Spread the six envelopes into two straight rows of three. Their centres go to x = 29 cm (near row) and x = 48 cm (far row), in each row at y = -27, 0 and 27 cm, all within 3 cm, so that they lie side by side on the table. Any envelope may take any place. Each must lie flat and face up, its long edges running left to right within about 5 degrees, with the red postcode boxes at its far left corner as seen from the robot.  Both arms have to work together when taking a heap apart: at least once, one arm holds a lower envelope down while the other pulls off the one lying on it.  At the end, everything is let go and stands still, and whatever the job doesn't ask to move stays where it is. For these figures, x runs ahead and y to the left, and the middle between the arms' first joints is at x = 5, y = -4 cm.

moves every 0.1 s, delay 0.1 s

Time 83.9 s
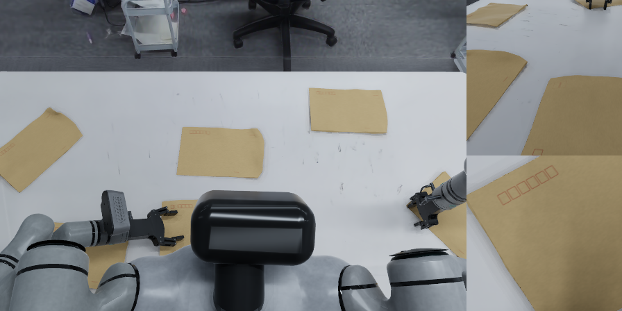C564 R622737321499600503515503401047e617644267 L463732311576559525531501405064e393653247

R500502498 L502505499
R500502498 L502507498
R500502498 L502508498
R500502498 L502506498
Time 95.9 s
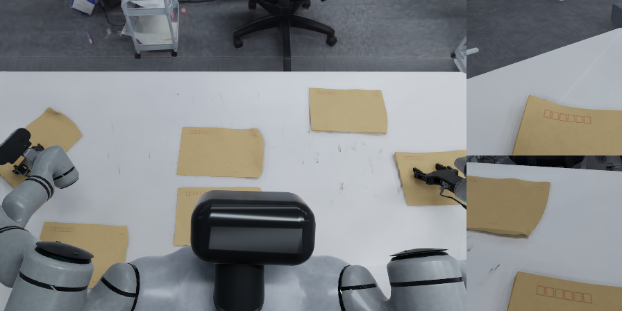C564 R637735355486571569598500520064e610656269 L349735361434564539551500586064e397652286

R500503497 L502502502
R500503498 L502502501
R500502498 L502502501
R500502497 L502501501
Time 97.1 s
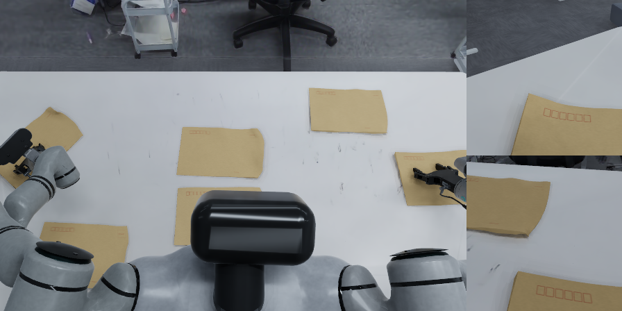C564 R637735355486571569598500520064e610656268 L350736361434564539551500586064e397653286

R500502497
R497502496 L504501499
R495501496 L507501498499500499500
R491501494 L511501497
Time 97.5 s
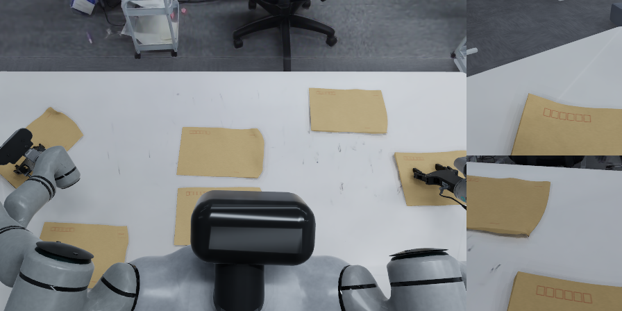C564 R636735354486572569598500520064e610656267 L350736361434564539551500586064e397652286

R489502494500500500500 L514501496499499498500
R486502493 L518501495498499497500
R484502492501500501500 L521501494498500496500
R483502491 L522501494498500496500
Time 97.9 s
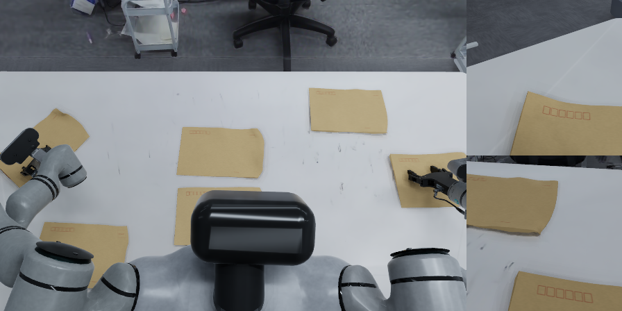C564 R632735353486571569598500520064e608658260 L357736360436567538551500586064e397652286

R482502492 L521501493498499497500
R481502492501500500500 L521501493498499497500
R481502491 L523501494498500496500
R479502490 L523501494498500496500
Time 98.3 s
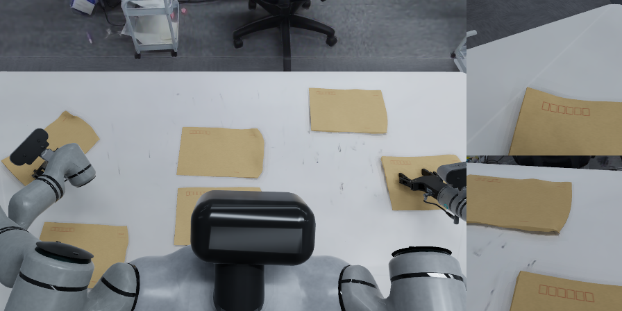C564 R624735350487570570598500519065e605661251 L366736357439571536551500586064e397652286

R477502490501500500500 L522501494498500496500
R475502489 L521501494498500497500
R475502488501501501500 L522501494498500497500
R474502488 L523501494498499496500
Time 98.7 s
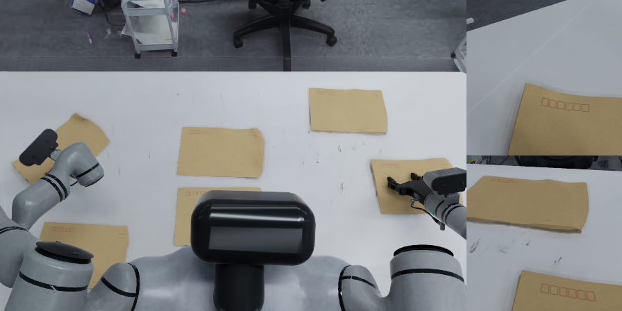C564 R616735347487569572598499518065e602662244 L374736355442574534552501586064e397652286

R474502488 L523501494498499496500
R473502488501500501500 L523501494498500497500
R473502488 L523501495498500497500
R473502488501500501500 L515501497
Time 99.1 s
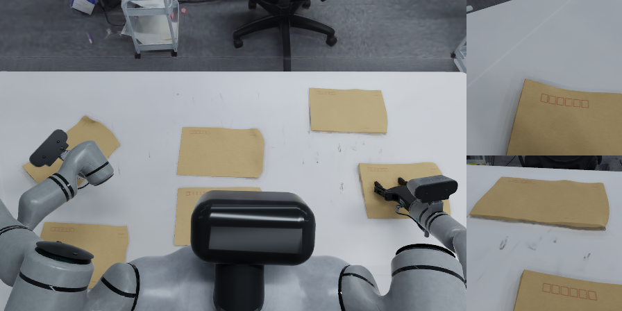C564 R606735343488567573598499517065e597664237 L382736353445577532551501586064e398653287

R472502488 L506501499
R473502488501500501500 L501495499
R473502488 L501490499
R473502488501500501500e486500485 L499479500
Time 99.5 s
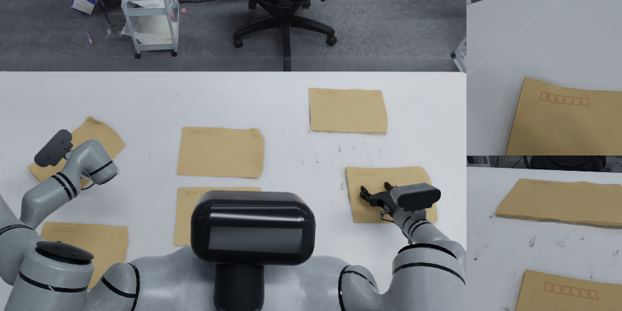C564 R595735339488565575599499517065e590665230 L386735352448579531552501586064e398653287

R472502488 L496471501
R473502488500500501500 L495479502
R473502488501500501500 L495490502
R473502488 L497496501
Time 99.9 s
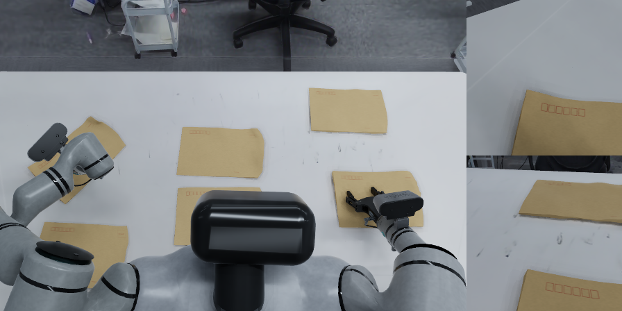C564 R586735336488564576599499517065e584665225 L386728352447579531551501586064e396650288

R473502488 L497497502e500503497
R473502488500501501500 L497497502
R473503488 L497498500
R474503488501500501500e484495488 L497498500
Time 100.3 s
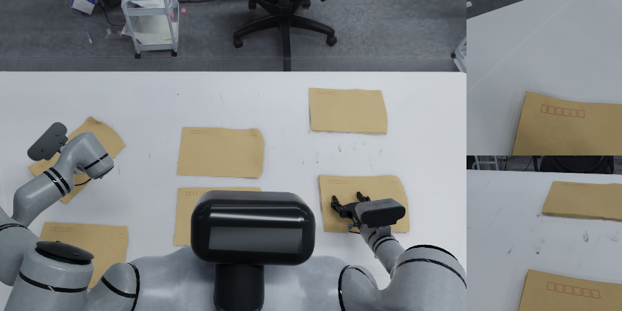C564 R576735333488563577599499516065e575666220 L386728352447579531551501586064e396651287

R474502488e489493488 L498498501
R475502487500500501500 L499499501
R475503487
R475503487501500501500
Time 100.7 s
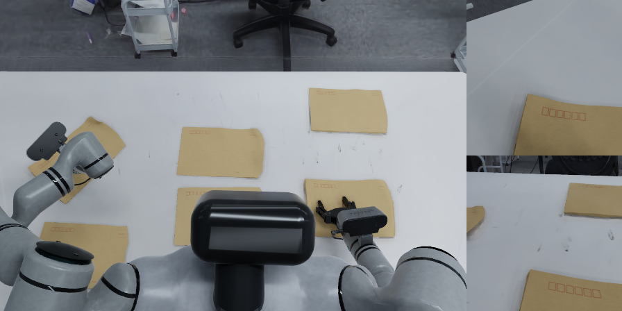C564 R564735329488561578599499516065e568664216 L385728352447579531551501586064e396651287

R474503487e493492491
R477503487500500501500
R476503487
R476503487500499501500
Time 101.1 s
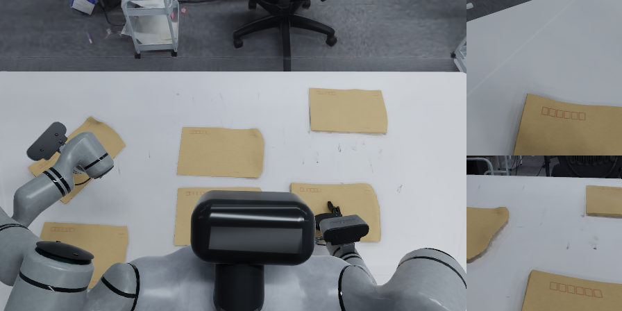C564 R555735326487559580599499516065e564661213 L385728352447579531551501586064e396651287

R476503487
R487503490
R496503495
R500503497
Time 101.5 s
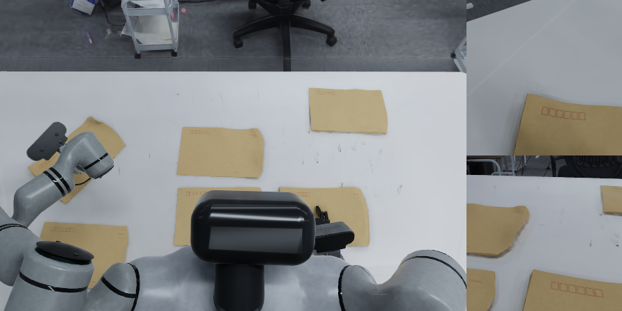C564 R548735323486558580599500517065e561659211 L385728352447579531551501586064e396651287

R500497497
R500491497
R501492499
R503490501
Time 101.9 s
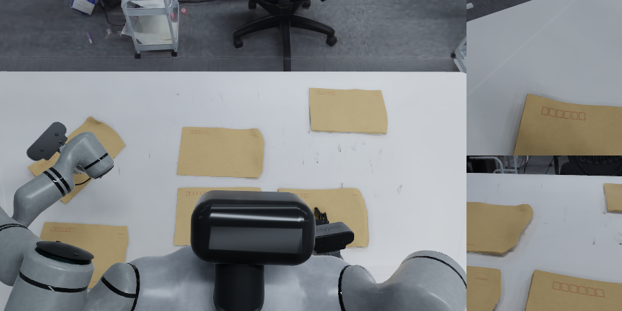C564 R547734321485560579598500518065e558658210 L385728352447579531551501586064e396651287

R503489501
R503489502
R503490502
R503490501e502496497
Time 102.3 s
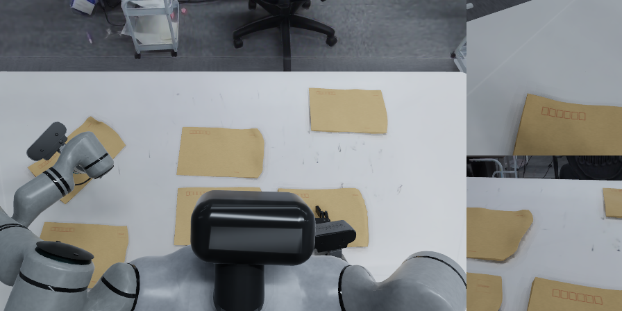C564 R547731321485560579598500518065e556657209 L385728352447579531551501586064e396651287

R503490501e503496497
R501491501
R501494501
R502496501
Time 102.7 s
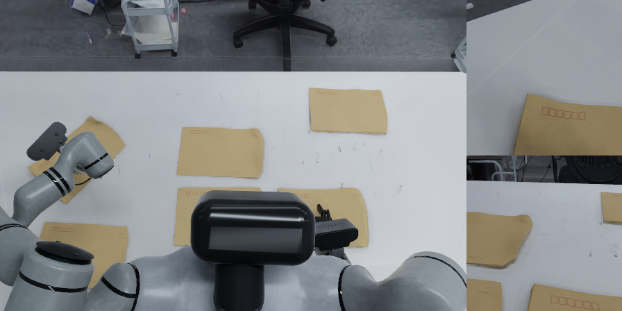C564 R547728321486560579598500518065e556656208 L385728352447579531551501586064e396651287

R502497501
R502497501
R502498501
R502498501
R502498501
R501498501
hold
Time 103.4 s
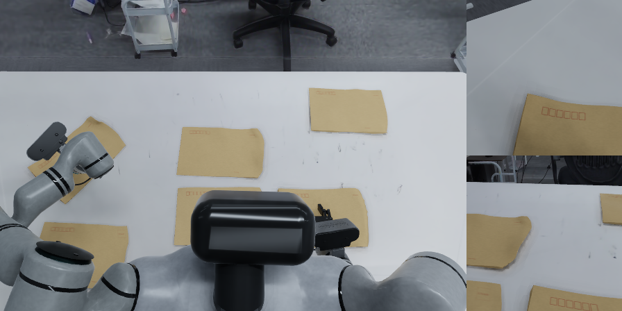C564 R547727322486559579598500517065e556656209 L385728352447579531551501586064e396651287

hold
hold
R505500512501499500500 L499500497499504497482
R509500524501498500500 L497500495498509495482
R511499533501497500500 L494500493497510495487
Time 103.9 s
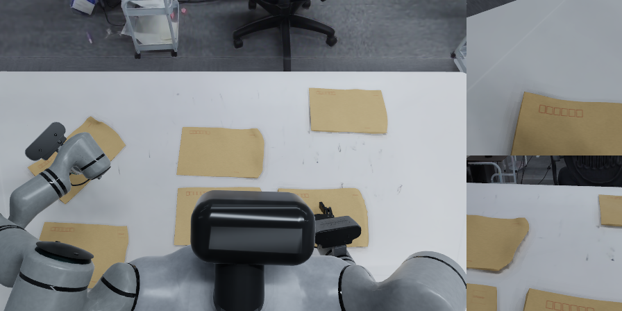C564 R549727324486559579598500518065e557658210 L386728352450580533555500583054e395649285

R509499535500496500500 L494500493497511495500
R509499533500496500500 L496500494497511495500
R508499533501496500500e531520528 L494499493496510495500
R510500534501496500500e539516530 L496499493496511495500
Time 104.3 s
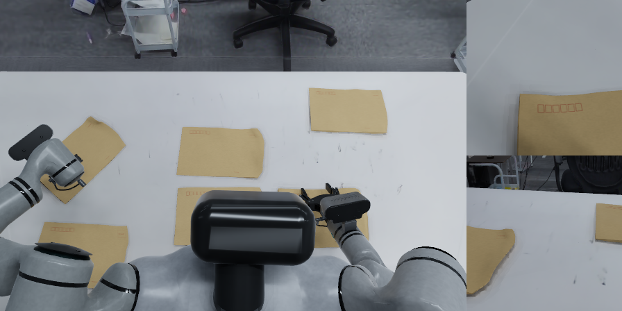C564 R555727339482559579598502521065e563669223 L384728349463586535570500572047e387642277

R512499533501496498500 L495499494497510495500
R511499532500496499500 L495500493496510495500
R509500533500496500500e535506535 L495499494495511496500
R510500533500496499500e537502535 L496499495496510496500
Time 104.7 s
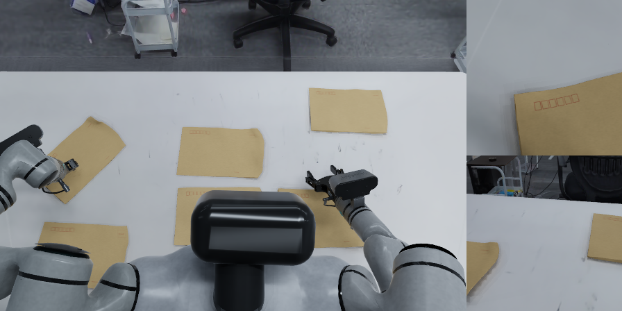C564 R560727352478559578597502525065e576674235 L383728346475590535581500559047e384634273

R512499533501496498500 L496499494496510496500
R513499534500496499500 L496500492495510496500
R512499532500496499500 L496500493495509496500
R512498533501496499500 L497500494495510496500
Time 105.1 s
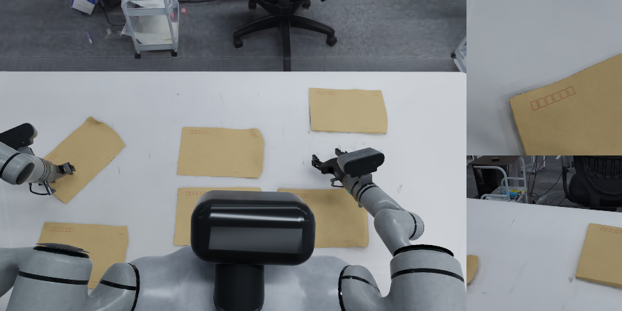C564 R565727365475559577595500531065e588673249 L381729343485594531589499545047e382629272

R513499534 L497499495494510497500
R514498534500498500500 L498499495495509497500
R512498534500497500500e518487538 L499499495495510497500
R514497535500497500500 L498500494494510497500
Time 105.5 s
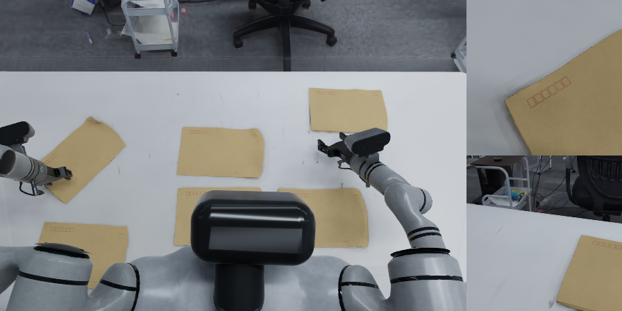C564 R570728378472559576594500534065e595670263 L380729341493597525595499530047e382626273

R512498533500497500500 L498499496494510497500
R512501533501497500500 L500499496494510497500
R512505534500497501500 L501500496494510498500
R510506533500498502500 L501500496495510498500
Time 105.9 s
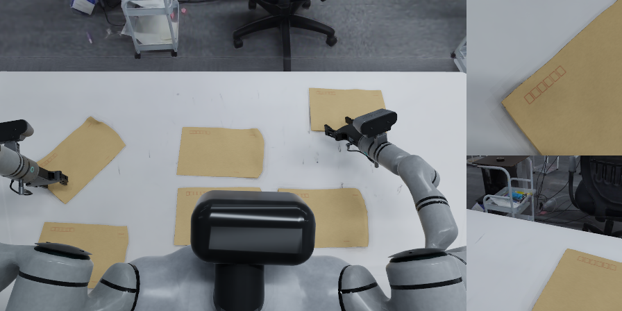C564 R576729389470559575592498539065e597666276 L378729338498598518599499517047e383627276

R501506520 L501500495493513498500
R495509506 L499500493491515498500
R496512499 L500505490491515499500
R498509500 L500509486492513499500
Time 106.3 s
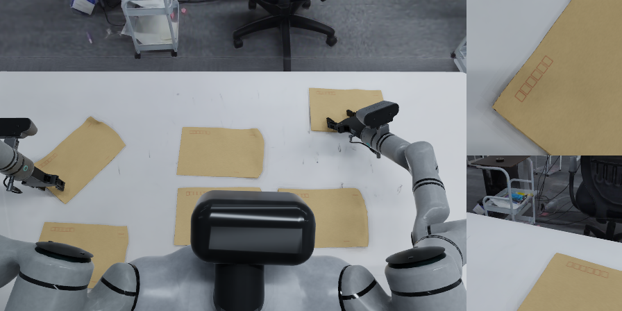C564 R578732396468558575592499540065e593665286 L377729335502600507600498497047e385628281

R498507500 L500508487494510500500
R498505500 L501508495498504500500
R498505500 L501510499
R499504500 L500508500
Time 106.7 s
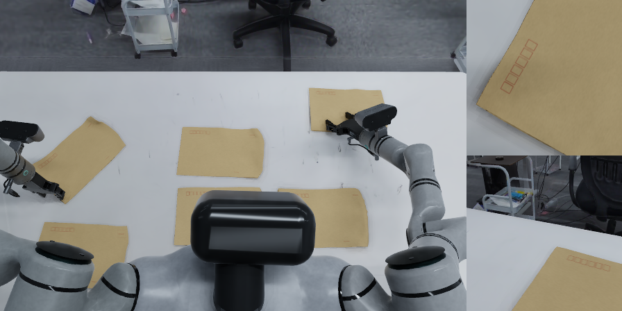C564 R578734396468558575592499540065e591666287 L377733332503600500599497486047e386631284

R499503500 L500506499
R499503500 L500507500
R499503499 L500507500
R499503499 L500506500
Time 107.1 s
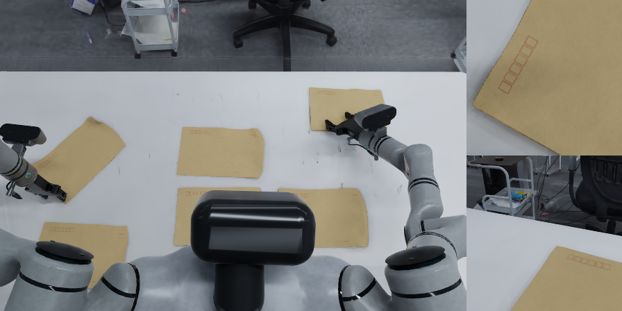C564 R578735396468558575592499540065e591666288 L377735331503600500599497486047e387633284

R499503498 L500505501
R499503498 L500504501
R499503498 L501504501
R499503498 L500502501
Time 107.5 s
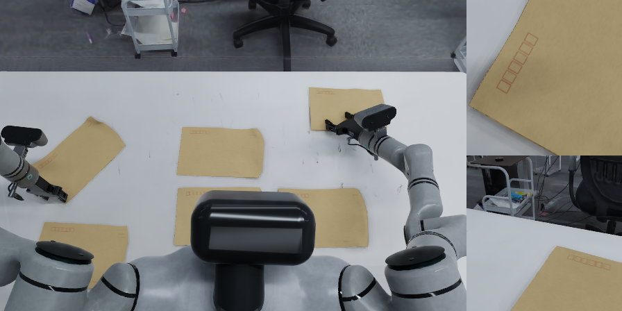C564 R578735396468558575592500540065e591666288 L377737331503600500599497486047e387634285

R499502498
R499502498
R499503498
R499502499
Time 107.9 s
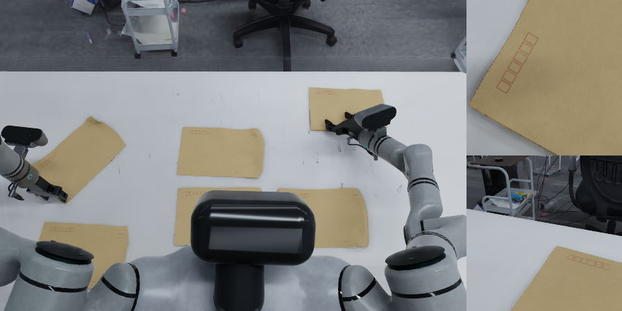C564 R578735396468558575592500540065e590666288 L377737331503600500599497486047e387634285

R500502499
R500502499
R500502498
R500502498
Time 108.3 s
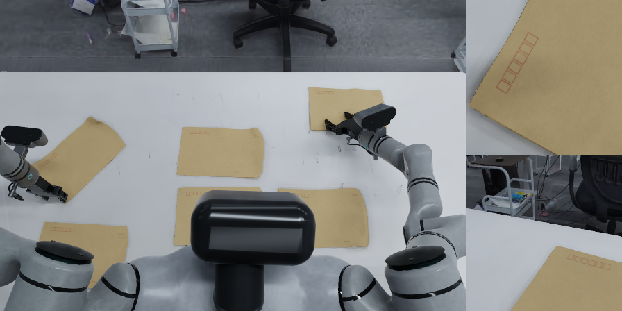C564 R578735396468558575592500540065e590666288 L377737331503600500599497486047e387634285

R500502498
R500502498
R500502498
R500502498
R498502496 L501501502500504500500
R497502493 L501501503500508500500
R494502490 L502501504500513500500
R493502487499499499500 L503501504500516500500
R491502483 L503501505500517500500
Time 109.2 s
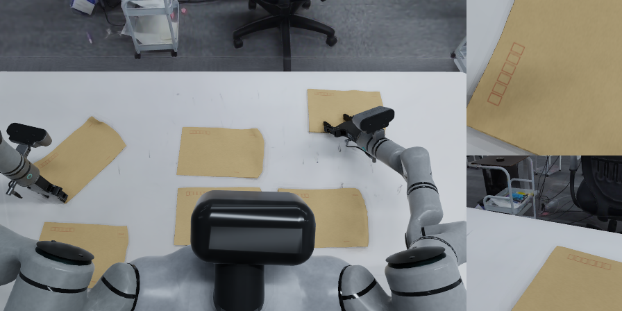C564 R576735394468558575592500540065e591667284 L377737332503600499596497471047e388634286

R491502481500498499500 L504501505500518500500
R490502479 L505501504500518500500
R488502478499499500500 L505501504500518500500
R487502477 L505501503500518500500
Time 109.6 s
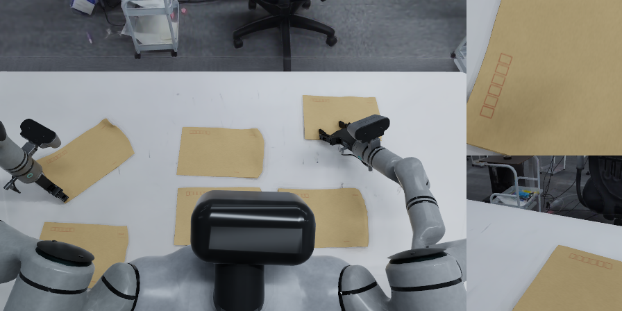C564 R571735386467558574591500541065e593670275 L379737334503600499583497444047e389635288

R487502476500498500500 L505501503499518500500
R487503476 L505501503499518500500
R486503476499498500500 L505501503500518500500
R485503475 L505501502500518500500
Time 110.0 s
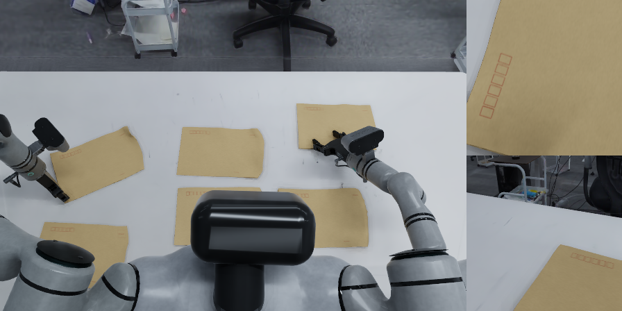C564 R565735377465558574590500543065e594671266 L380737336502600498565497424047e390635290

R486503475 L505501502500518500500
R486503475499498500500 L505501502500518500500
R486503475 L506501501500518500500
R485503475499498500500 L506501500500518500500
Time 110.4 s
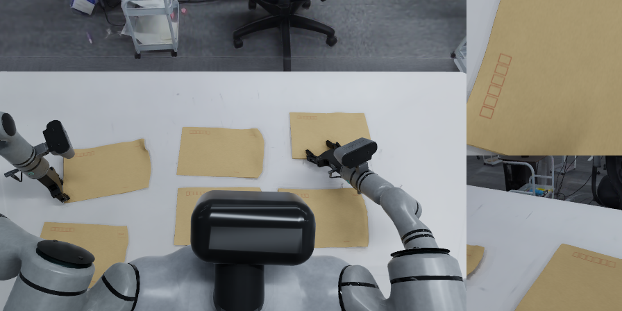C564 R560735370464558573590500544065e593672259 L382737336502600498546497411047e390635290

R485503475 L506501500500518500500
R485503474 L503501500500510501500
R485503474 Le501505499
R484503475 L500496499e500502498
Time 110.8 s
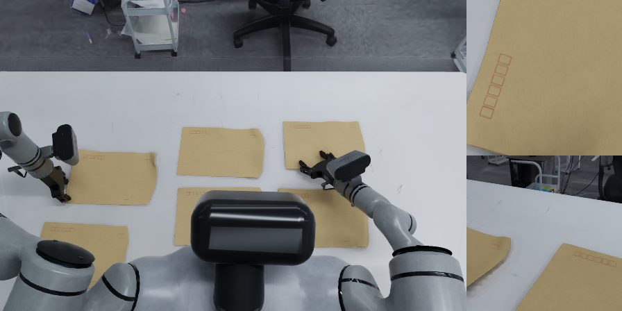C564 R555735361464558573589499545065e591673251 L383737337501600498529497404047e390635290

R484503475 L500491499
R490503483 L499481500
R496503492 L499476501
R499503497 L499482501
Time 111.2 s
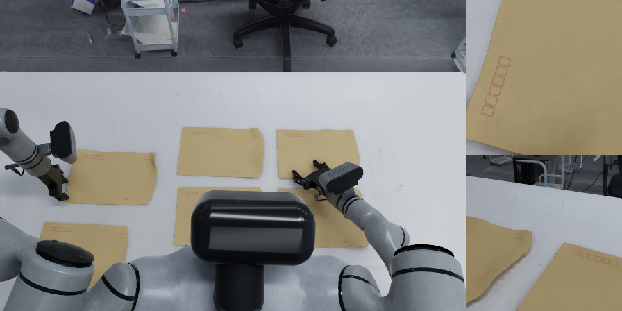C564 R550735354464558573589499545065e587673244 L384731336501600497528497404047e389634289

R499497497 L499492500
R499491497 L500498500
R500492498
R501489502
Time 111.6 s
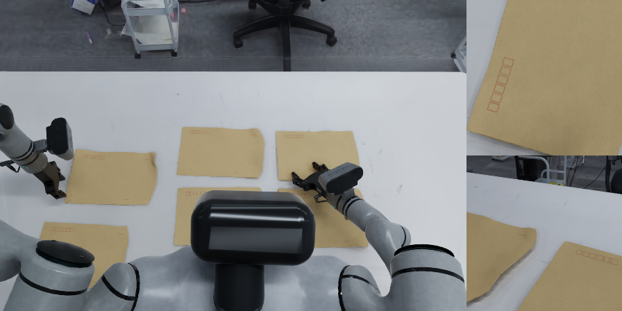C564 R550734353463560571589500546065e586673243 L383729336500600497528497404047e388631288

R501488503
R501486504
R501488503
R501488502
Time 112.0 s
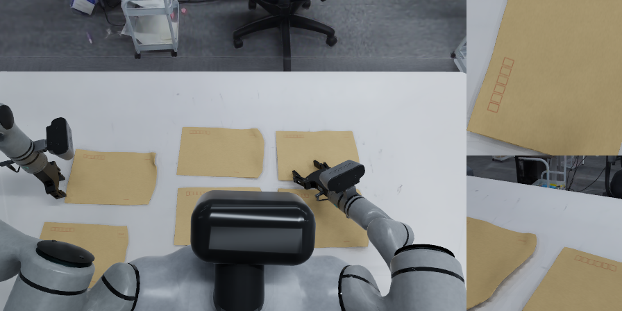C564 R550731353463560571589500546065e586673242 L383729336500600497528497404047e388631288

R501488502
R501488503
R501492503
R501495503
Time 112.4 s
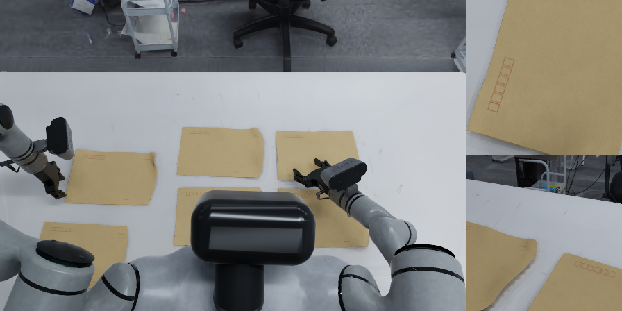C564 R550728353463560571589500546065e586673242 L383729336500600497529497404047e388631288

R501496502
R501496502
R501496503
R501495503
R501496502
R500497501
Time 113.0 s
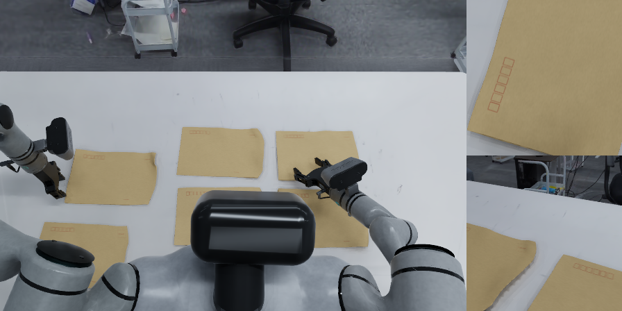C564 R550728353463559572589500546065e586673242 L383729336500600497529497404047e388631288

hold
hold
hold
hold
R513499500499501499500 L511500503501498496518
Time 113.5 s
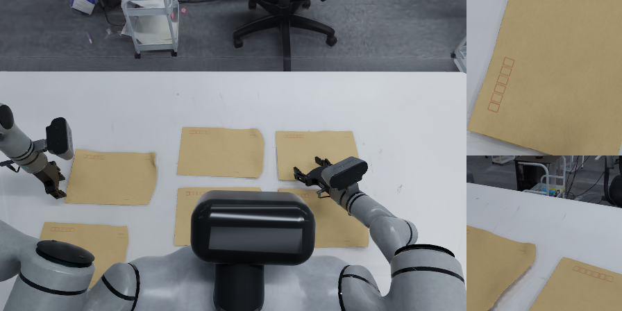C564 R550727353463559572589500546065e587673242 L383729336500600497529497404046e388632288

R525498499497503498500 L521500507502496492518
R534497499496504498500 L523500507503495490512
R534497498495504497500 L519500505504495489500
R533497499496504497500 L515501503504495490500
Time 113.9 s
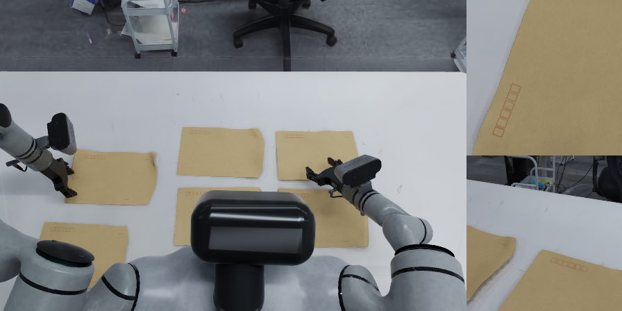C564 R562726353469564570592501540065e591670242 L392728339514599502534497406063e388633287

R532497498496504497500 L514501503504494491500
R534497497495505498500 L516501504505494490500
R532497497496504498500 L515501504504495491500
R532497496496504498500 L516501503504495491500
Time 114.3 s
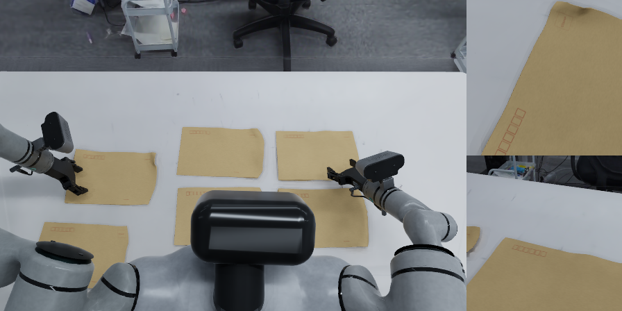C564 R575725352475569569594500534065e597667242 L398728341526596510541498409063e387635283

R535498495494505498500 L517500505506494490500
R533498496495504498500 L515501503505494491500
R532498495495504498500 L515502502505494491500
R534498493495505499500 L517501504506495490500
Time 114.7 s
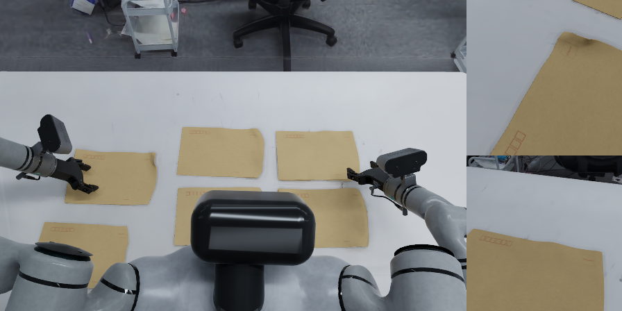C564 R587724350481573565596500529065e601663243 L403728343536591518547499412063e386638279

R533497494495504498500 L515501503505495491500
R533498493495504498500 L515501504505494491500
R534497493495505499500 L517501504506494491500e505519482
R533498493495505499500 L516502503506494491500e506520482
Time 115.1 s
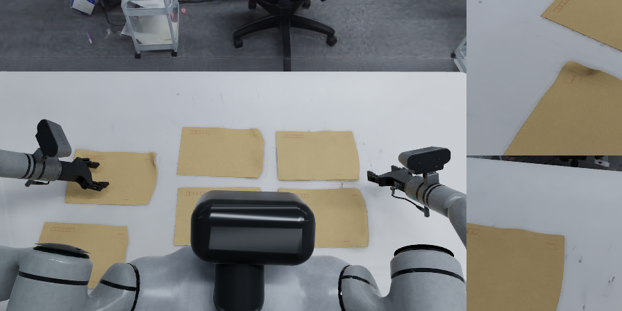C564 R601723347486578561598500522065e606658244 L410727345546584529554499416063e387643273

R532497492495505499500 L516503501506494491500
R534497491494505499500 L517501503507494491500
R533497492495505499500 L516501503506495492500
R530497492495504499500 L515504503506495492500
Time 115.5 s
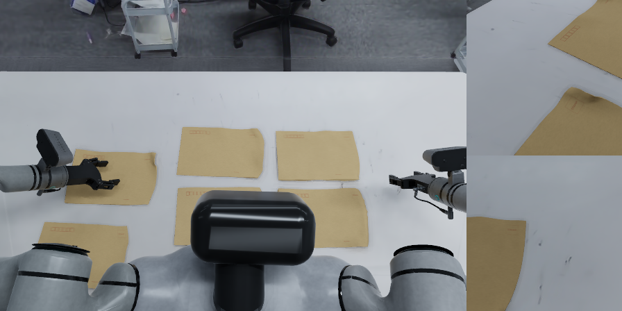C564 R614722343492583556599500515065e611653245 L416727346553575540560500420063e389650266

R527497491495504499500 L514506503506495493500
R524497493496504499500 L512508502505495494500
R519498495497503500500 L510506502504496495500
R512499497 L506504501502497496500
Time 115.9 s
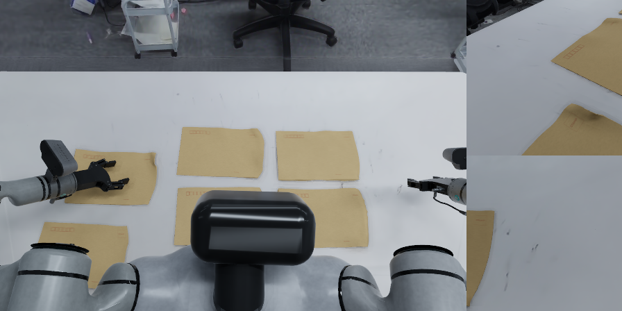C564 R625721339495586551600500509065e613649247 L422729348557566549565501424063e393656262

R505499499 L502507500
L500510500
L502507500
L502506501
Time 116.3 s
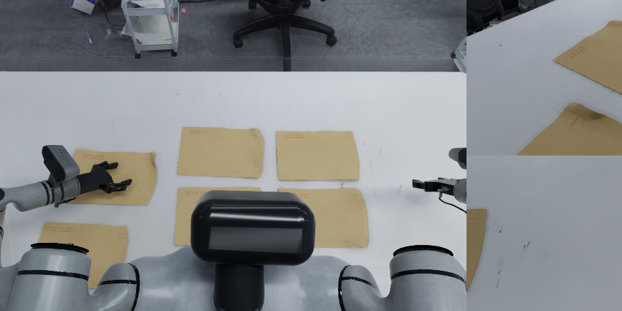C564 R627721339496586550600500509065e614648247 L422732348557564551566500425063e395658262

L501507501
L502507500
L502506500
L501507500
